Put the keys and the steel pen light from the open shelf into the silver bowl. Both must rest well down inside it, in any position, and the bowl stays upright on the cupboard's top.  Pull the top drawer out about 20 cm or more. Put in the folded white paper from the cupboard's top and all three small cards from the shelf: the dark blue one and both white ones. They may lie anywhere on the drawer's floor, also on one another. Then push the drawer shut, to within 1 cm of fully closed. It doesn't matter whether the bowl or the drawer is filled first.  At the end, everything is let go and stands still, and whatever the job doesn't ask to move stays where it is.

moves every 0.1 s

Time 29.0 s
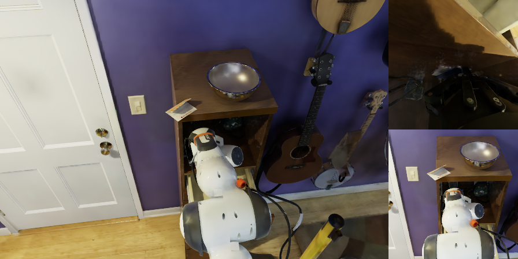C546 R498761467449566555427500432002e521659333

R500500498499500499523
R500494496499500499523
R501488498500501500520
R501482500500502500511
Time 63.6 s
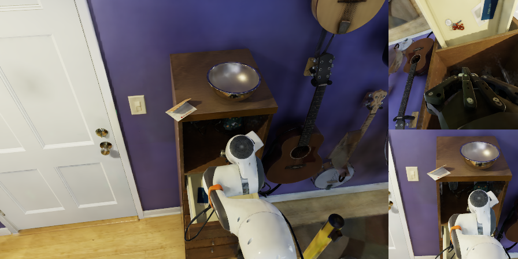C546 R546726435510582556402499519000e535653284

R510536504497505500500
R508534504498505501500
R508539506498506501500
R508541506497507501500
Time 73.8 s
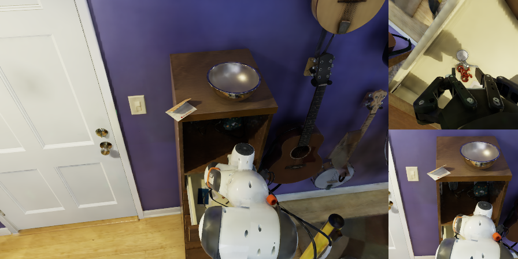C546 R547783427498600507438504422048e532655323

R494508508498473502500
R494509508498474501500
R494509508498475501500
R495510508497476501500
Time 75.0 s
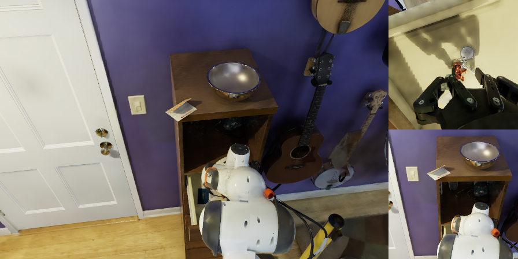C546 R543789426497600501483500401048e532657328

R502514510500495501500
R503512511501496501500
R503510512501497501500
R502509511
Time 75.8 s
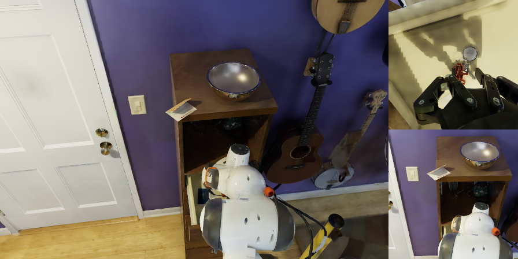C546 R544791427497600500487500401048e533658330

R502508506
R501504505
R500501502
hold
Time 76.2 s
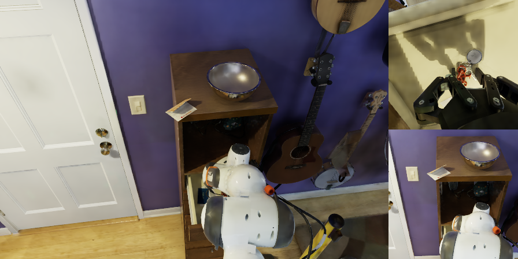C546 R544793429497600501488500401048e534659332

R499501499
R499501499
R499501499
R499501498
R499501498500500500460
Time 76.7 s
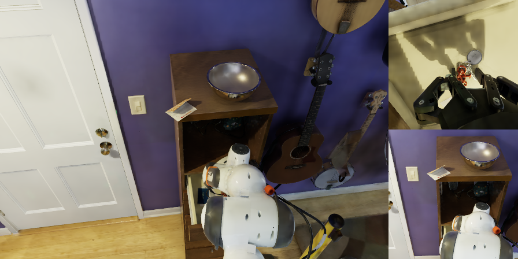C546 R544792429497600501488500401047e534659332

R499501498500500500460
R499502498500500500460
R499501496500501501464
R499501495499501501469
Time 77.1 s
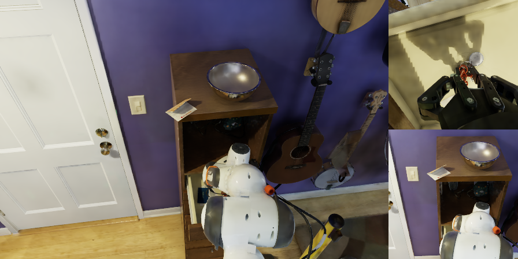C546 R544792430497600501488501401031e534659332

R499500495500501500469
R499500495499501500469
R499500495
R499500495
R499500495
R499500495
R499500495
R499500495
R499500495
R499493493
R499485490
R499470486500502501490
R500455483500504502490
R499436482502511504490
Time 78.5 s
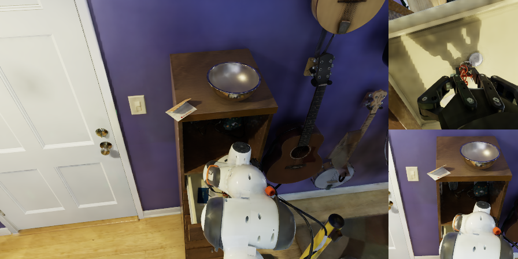C546 R545790429497600501487501401031e533658331

R497422482504517506490
R494414483506523508490
R493413482506526509490
R492413481506527510490
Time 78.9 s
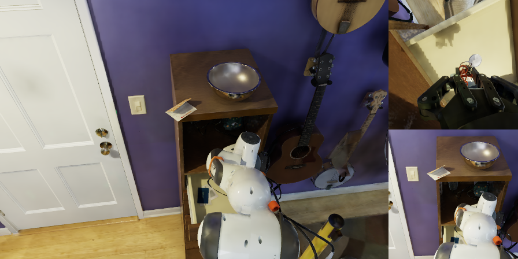C546 R545770429492599508471505405031e531654318

R492413481506527510490
R492412481506526510490
R491410482506525511490
R490409484506523511490
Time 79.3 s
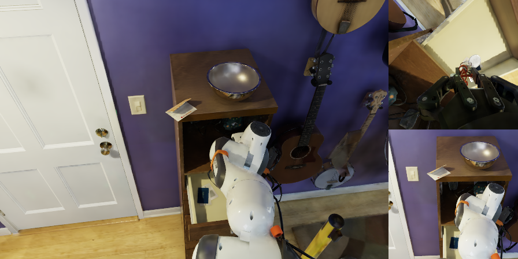C546 R545744428487597519446509416031e527651302

R490409485506521511490
R490410485505519510490
R490410486505518510490
R490411486505517511490
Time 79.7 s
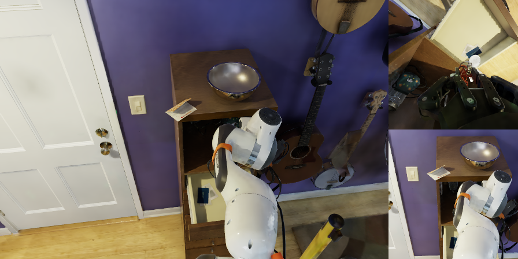C546 R544720427484594529431510428031e525651292

R490411486505516511490
R491412486505516511490
R491412487505516511490
R491412487505515511490
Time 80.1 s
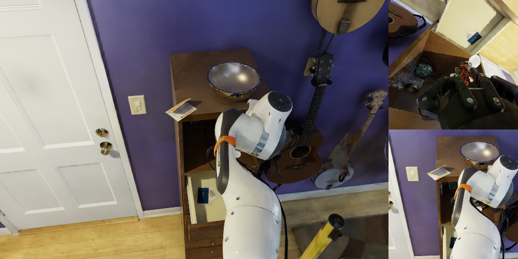C546 R543696427482591538421510440031e523652287

R491412487505515511490
R491413486505515511490
R491413486505515511490
R491413487505515511490
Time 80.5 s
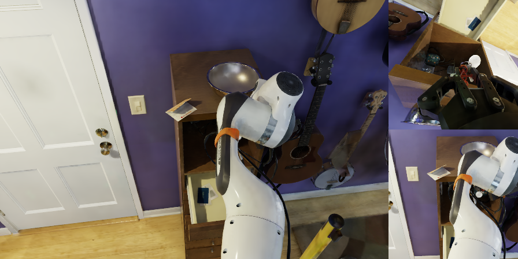C546 R542671427482586547412508453031e523652286

R491413489504515510490
R493414497504515511490
R494416507504515511490
R498429527504513510490
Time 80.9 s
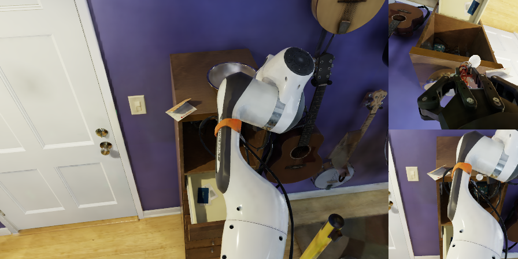C546 R541647428484581556406504467031e524652290

R500441544503512510490
R502463552501509508490
R503480553500507507490
R504490549499505505490
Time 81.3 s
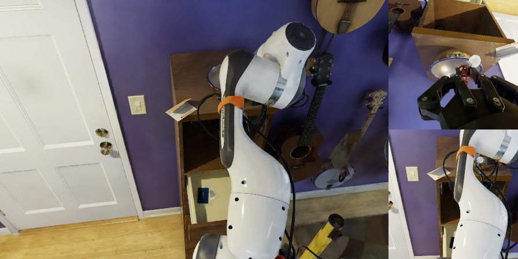C546 R542638441483578560403499474031e528651303

R503491533499504503490
R502494530499504502490
R501498529498505501490
R500501527498504501490
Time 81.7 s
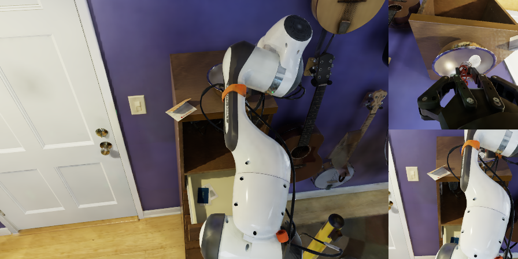C546 R544641455483578560403496477031e532653317

R498510527496504500490
R496518526495503499490
R494512516496503499490
R492514511495503499490
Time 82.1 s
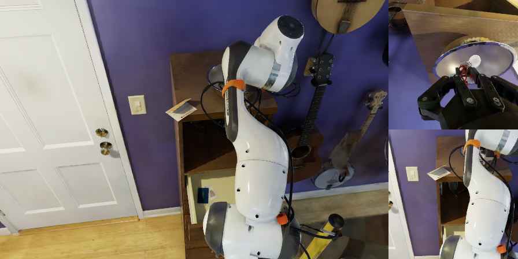C546 R546649465484581557403496478031e534656326

R491513506495503499490
R492508500496503499490
R491509499496502499490
R491508497496502499490
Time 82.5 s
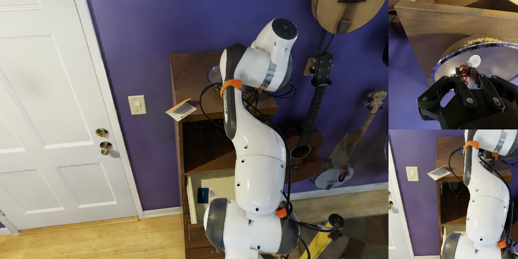C546 R545655468484583553402496478031e535658329

R491508496496502499490
R491506495497502499490
R492504494497502499490
R492503493497503499490
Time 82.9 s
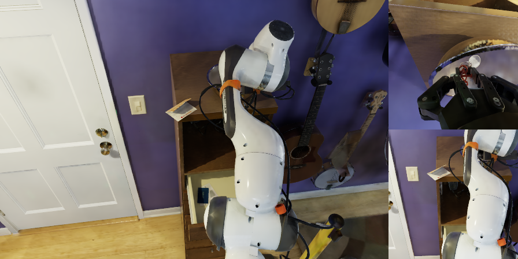C546 R545658470484584552403495478031e535658331

R492502493497503498490
R492503492497503498490
R491503492497502499490
R492502492498502499490
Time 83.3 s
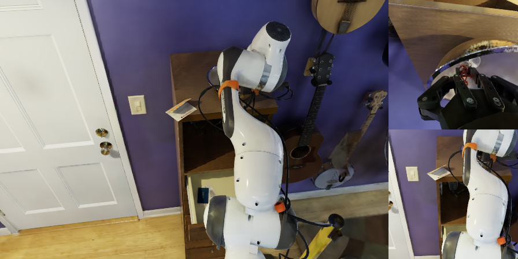C546 R544661471485585550402496478031e535659332

R493499491498502499490
R493497490
R493495489
R493495489
R493495489
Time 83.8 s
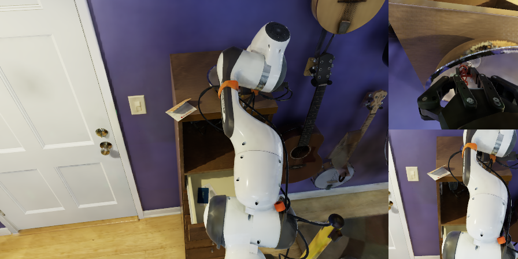C546 R544662471485586550402496478031e535659332

R493495489
R494495489
R496496490
R499498490
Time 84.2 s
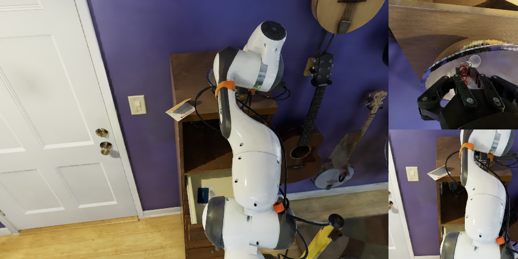C546 R542660470487586550402497480031e534658331

R501500493
R502502496
R501502499
R500502501
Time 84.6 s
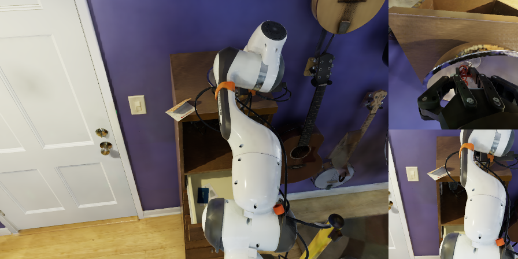C546 R543660468487586549402497481031e534658330

hold
hold
hold
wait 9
R500499501500500500514
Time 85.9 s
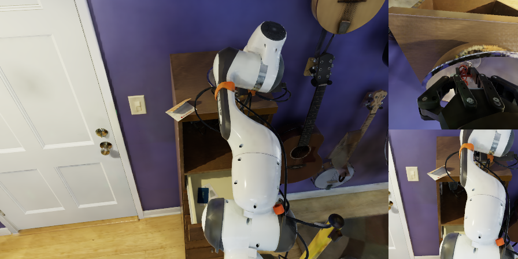C546 R543661468487586549402497481031e534658330

R500499501500500500512
R500499501500500500512
R500500501500500500505
R501494498502498500500
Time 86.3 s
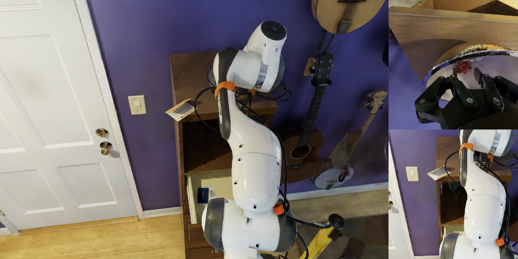C546 R543660468487586549402497481043e534658330

R502487495503496500500
R503472490507493499500
R504460484510490499500
R501452477513485497500
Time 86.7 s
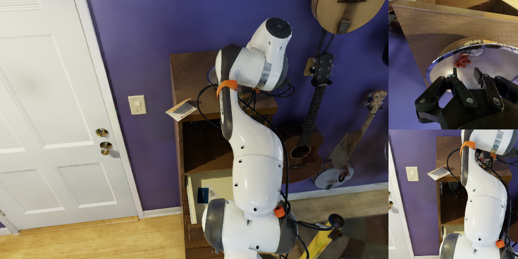C546 R543653467486583553403500474043e534657328

R499449472514482496500
R492459472514479494500
R486470474513478493500
R480485477511476492500
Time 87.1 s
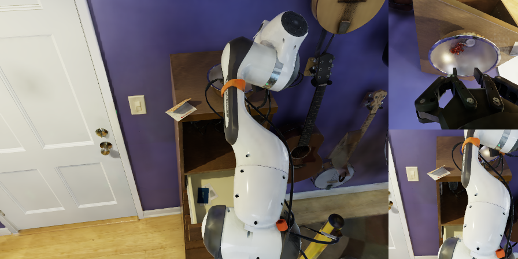C546 R542640460480577560409508459043e533655323

R477495480510476491500
R476502483510476490500
R475505484511476490500
R473507484511476490500
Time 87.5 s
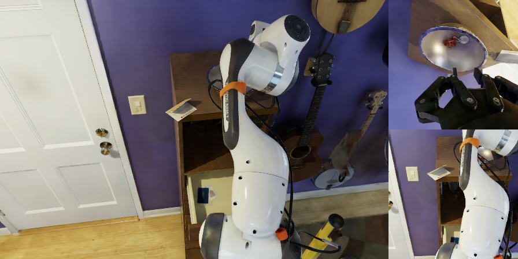C546 R534637455471574561426523437043e531653316

R472507483510476489500
R471507483510477489500
R471506483511477489500
R471506484511476490500
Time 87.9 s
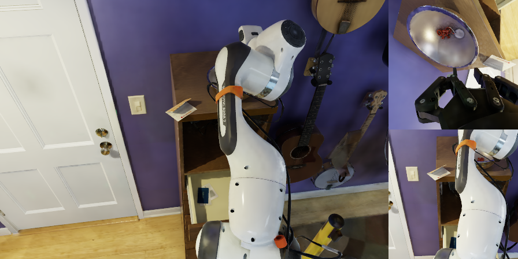C546 R526638451465573559446536424043e530652311

R472506484511476490500
R473506484510476490500
R473506484510477490500
R472506483510476490500
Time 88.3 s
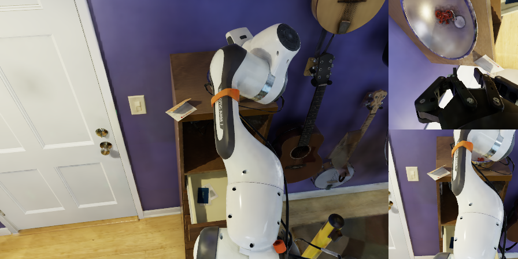C546 R518638449459571557470548418043e529652308

R472507481510476490500
R472508480509476490500
R472508479509475490500
R473510479508475490500
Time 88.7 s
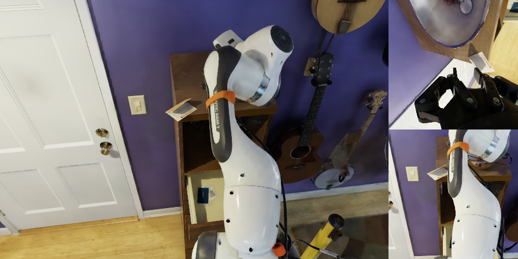C546 R510639445454572553496557418043e528651306

R474511480509475490500
R476514482509475491500
R477517484509475491500
R480521485509475491500
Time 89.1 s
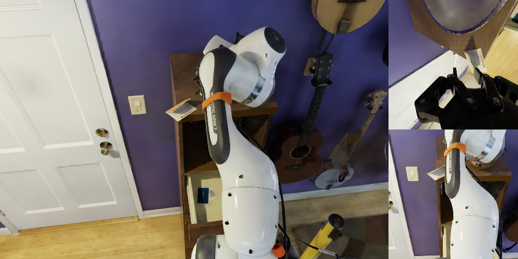C546 R504641442450572548519563424043e528651305

R483523487508477492500
R488520488506482494500
R492519490505485496500
R494517491505488497500
